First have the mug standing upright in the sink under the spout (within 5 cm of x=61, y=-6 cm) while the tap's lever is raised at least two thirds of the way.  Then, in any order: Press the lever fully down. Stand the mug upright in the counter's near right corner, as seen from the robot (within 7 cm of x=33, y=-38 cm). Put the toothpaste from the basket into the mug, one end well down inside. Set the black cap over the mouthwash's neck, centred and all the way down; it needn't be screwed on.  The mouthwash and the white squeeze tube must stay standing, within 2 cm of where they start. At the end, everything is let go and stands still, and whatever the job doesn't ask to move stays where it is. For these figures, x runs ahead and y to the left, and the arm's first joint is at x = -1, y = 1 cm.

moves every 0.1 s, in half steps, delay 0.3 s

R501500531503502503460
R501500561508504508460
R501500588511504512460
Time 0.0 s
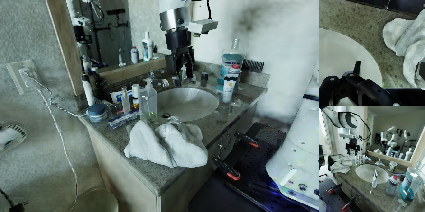C530 R520556379519598489445501417086e605450328

R503500606513504513462
R502500610513502513472
R502500610513502513482
R500500609513502513492
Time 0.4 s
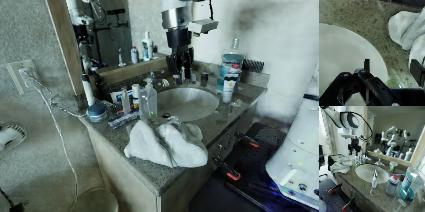C530 R520556388514599492442502419054e605450329

R498498611515500513500
R496496612515500513500
R497494613515500513500
R495494614515502511500
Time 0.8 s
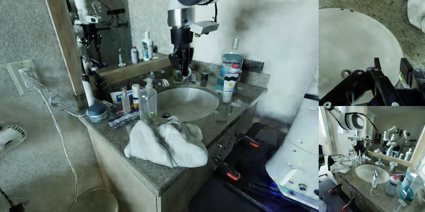C530 R520556402506600498439502421036e604450331

R497496615515502511500
R495496616515502511500
R495496618515500511500
R495496616515500511500
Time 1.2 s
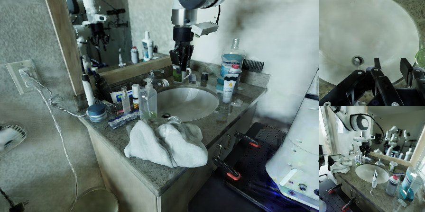C530 R520556417499600505436503423036e602450334

R497496617515500511500
R495496618515500513500
R495496616513502513500
R493496614513502513500
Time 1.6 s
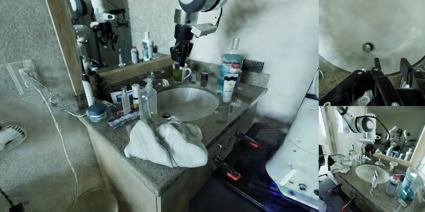C530 R521556432492599512434504425036e599450339

R490496613511502514500
R490496613512502516500
R489496615512502516500
R491496615512502516500
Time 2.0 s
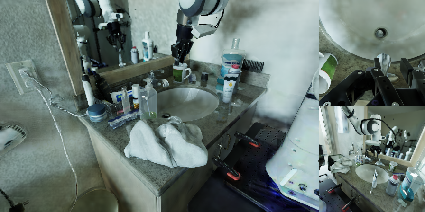C530 R521555447487597519432505427036e596451344

R490496611511502514500
R490498586510500510500
R488496576508500508500
R488496566508500508500
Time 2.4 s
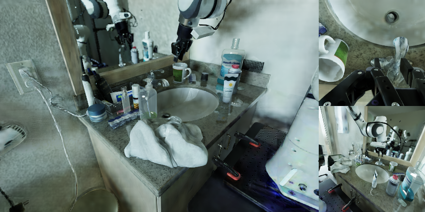C530 R521555462480595525430504429036e592452350

R490494564508500508500
R493494559508500508500
R495494552506500507500
R493494544506498507500
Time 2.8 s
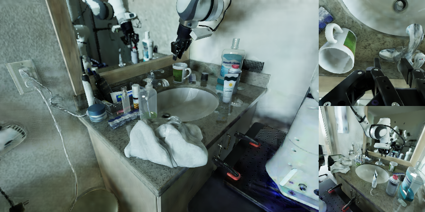C530 R521555471477593528429504430036e589454355

R493494541505498505500
R494494538505498505500
R494494538505498505500
R494494538505498505500
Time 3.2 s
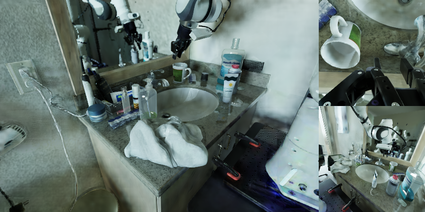C530 R521555475475592530428503431036e588455358

R495494532505498505500
R495494526
R494494520
R494494518
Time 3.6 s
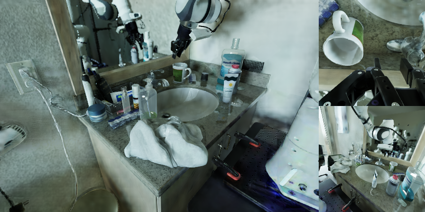C530 R521555478474592531428503431036e587456359

R493494516
R495496513
R498498511
R499500506
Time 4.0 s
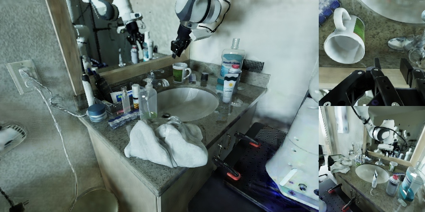C530 R521555479473591532428503430036e587456360

hold
hold
hold
hold
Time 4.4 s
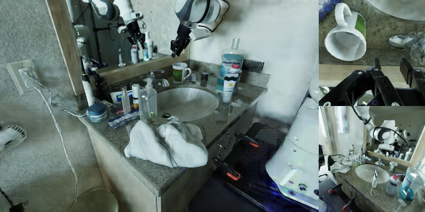C530 R520555480472591532429503430036e586456361

R505522515
R510544535
R516566554
R513560550
R507564552
R500560547
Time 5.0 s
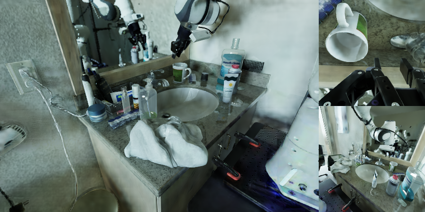C530 R522560484472591532428503430036e584458364

R495556544
R496550538
R492544530
R488536521
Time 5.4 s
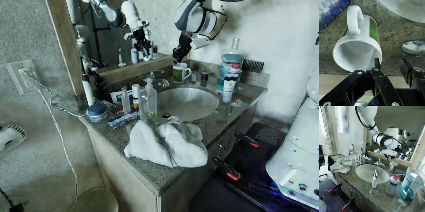C530 R524568490473591532428503430036e581462370

R487530515
R486522509
R488518509
R489516507
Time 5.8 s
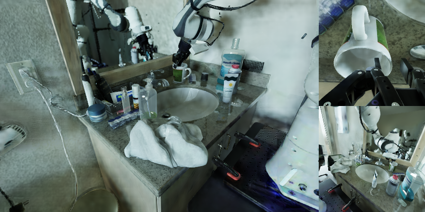C530 R524575494473591532428503430036e579466376

R491516506
R491518506
R493514506
R493508504
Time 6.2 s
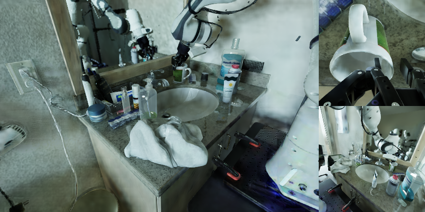C530 R523578494473591532428503430036e578468377

R495502503
R494498501
R494496501
R494498499
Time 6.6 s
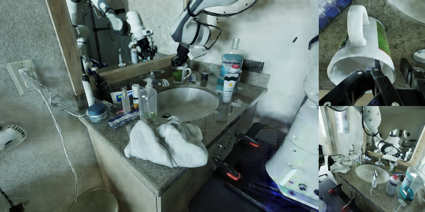C530 R522580495473591532428503430036e577468378

R496498499
hold
hold
hold
hold
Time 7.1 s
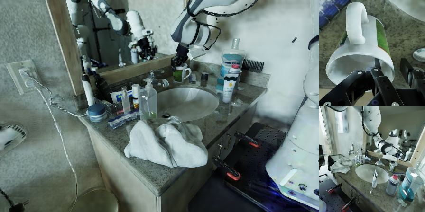C530 R522580495473591532429503430036e577469379

R500500500500500500464
R502500500500500500464
R502500500500500500467
R502500500500500498477
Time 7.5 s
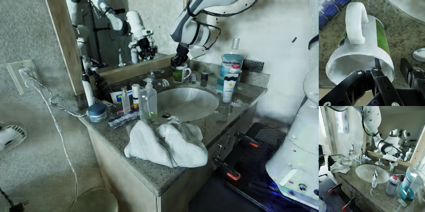C530 R522580495472591532429503430033e577469379

R502500500500500498488
R500500498500500498492
R503486495500500498492
R505470495500500498492
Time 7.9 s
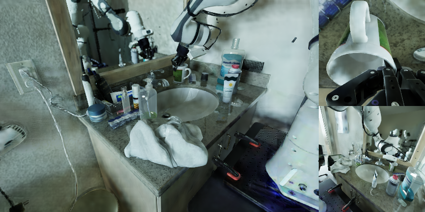C530 R522579495472590532429503430008e577469379

R507456492
R508442490
R508444490
R508452488
R508464488
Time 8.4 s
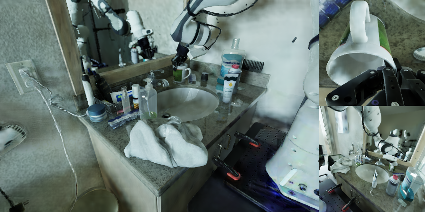C530 R522577496472590533429503430008e578468378

R508474488
R508478488
R506480490
R504484491
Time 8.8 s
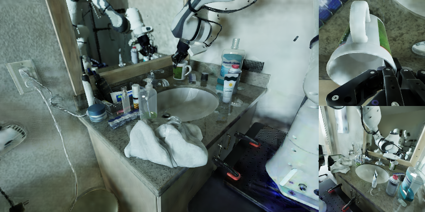C530 R522575496472590533429503430008e579467377

R505492493
R503500493
R503504495
R502506498
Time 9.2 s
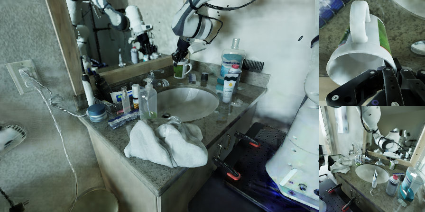C530 R522572495473591532429504430009e579466375

hold
hold
R499498504
R499498504
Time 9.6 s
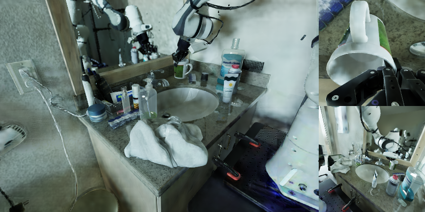C530 R523572494473591532429503430009e579465374

R499498504
R499498504
R499498504
R499498504
R499498504
R481496480
R462494457
R446492434
R456494442
R491498432
R527500426
R553502415
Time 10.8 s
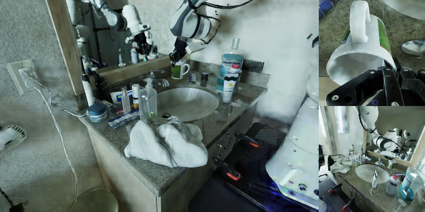C530 R516571488473591532429503430009e579464372

R548500430
R547500424
R548500420
R552504411
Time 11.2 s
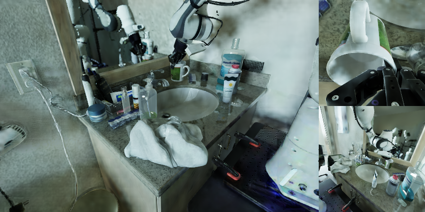C530 R519572479473591532429503430009e581460366

R541502427
R528510422
R514516417
R506526407
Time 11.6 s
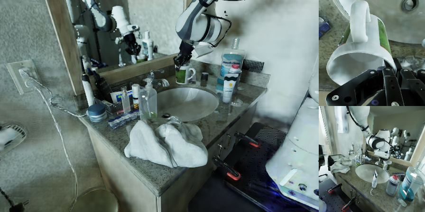C530 R526573468474591532428503431009e586456359

R489536404
R473540408
R462542414
R470530439
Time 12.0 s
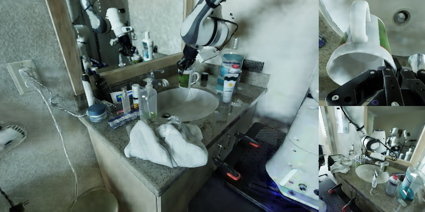C530 R526576458474591532429504430009e588454355

R469534445
R468542450
R461552445
R469546460
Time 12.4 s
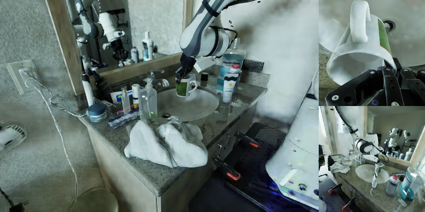C530 R521582446473591531429503430009e587454353

R471562470
R476576483
R475592487
R482578494
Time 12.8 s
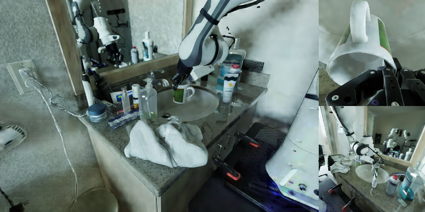C530 R516588438473591531429503429009e583455355

R477582507
R470582523
R464578531501506504492
R453574545499506504492
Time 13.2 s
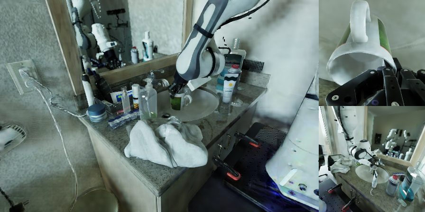C530 R514598435473591532430504429008e577459360

R448566552
R449554556
R456540551
R464536543
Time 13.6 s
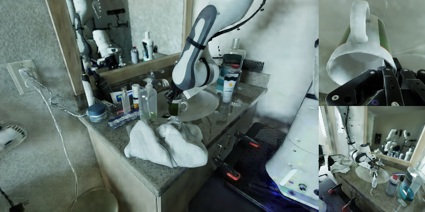C530 R509607438473591532430504429008e571465367

R471534537
R476534532
R481532527
R483530524
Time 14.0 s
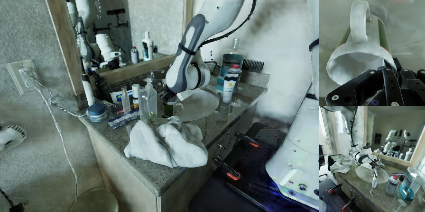C530 R504611443472591532429504429008e566470372

R488526521
R490528519
R491530516
R495530513
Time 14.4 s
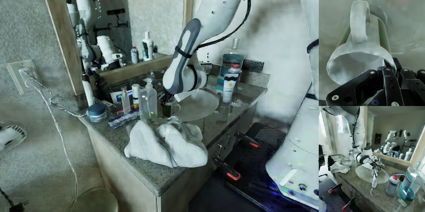C530 R501613445472591532429503429008e564472374

R497526513
R497520513
R496516511
R498512511
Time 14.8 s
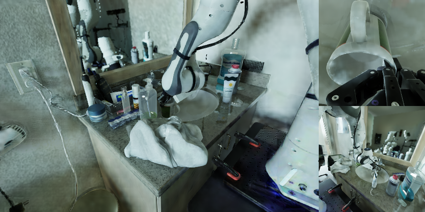C530 R501615446472591532429503429008e563474375

R498512511
R500512510
R500510508
R499506504
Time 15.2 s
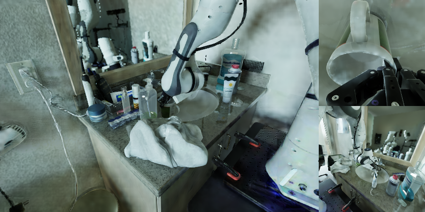C530 R500616446472591532429503429008e563475376

hold
R502504498
R501504496
R501504496
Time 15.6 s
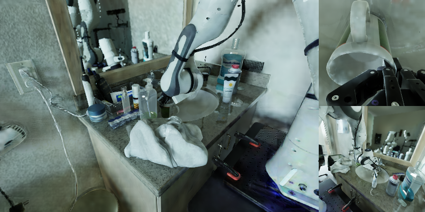C530 R500617448473591532428503431008e562476377

R501504496
R501504496
R501504496
R503504495
R503504495
R503504495
R503504497
R503504497500500498540
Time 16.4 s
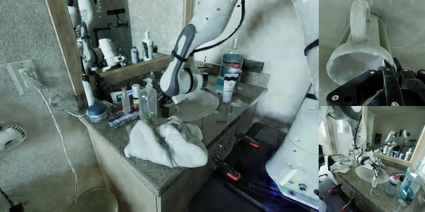C530 R500617448472590532428503431008e562476377

R503502497500500498540
R503502497500500498540
R502498500500500500530
R500492500502500500521
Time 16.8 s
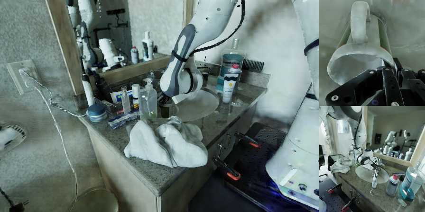C530 R500618447473591532428503431020e562476377

R498492502502500500511
R498492502
R500492502
R500492502
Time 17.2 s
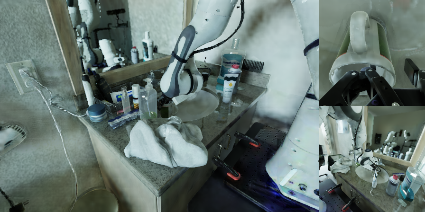C530 R500618447473591532428503431050e561476377

R500492502
R500492500
R500494500
hold
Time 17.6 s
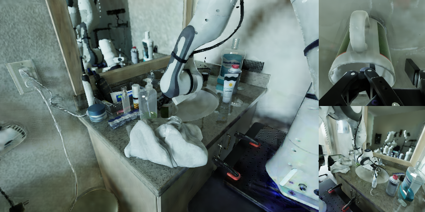C530 R500618447473591532428503430050e561476377

hold
R503502497
R503502497
R515460486
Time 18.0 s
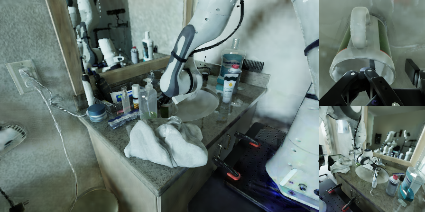C530 R500617448473590533428504430050e561475376

R527418475
R548382469
R563360461
R570350466493498497500
R572348472491498498500
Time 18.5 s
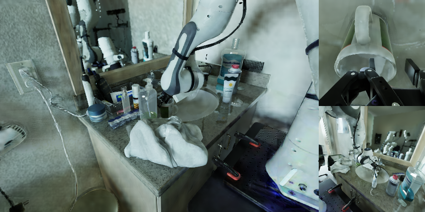C530 R502610447473590534428504431050e565471372

R552350493489496496500
R531352512489494494500
R506362536486494491500
R486372558486496491500
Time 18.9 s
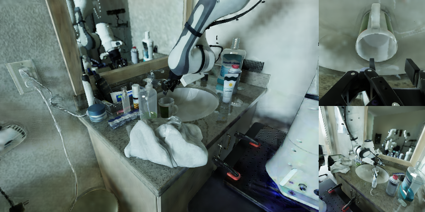C530 R510589446473591532427502432050e578459359

R466418569490498492500
R456464571494500493500
R457504565496500493500
R461528562498502490500
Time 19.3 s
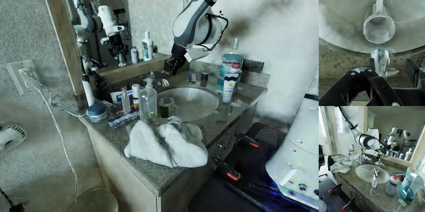C530 R510568450473593525430499429050e587454352

R464532557498502492500
R468532550498502492500
R474528541499502494500
R477526534
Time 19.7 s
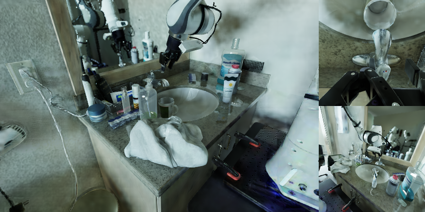C530 R505567456474593525430499429050e584455355

R480524529
R479524527
R479524527
R481522527
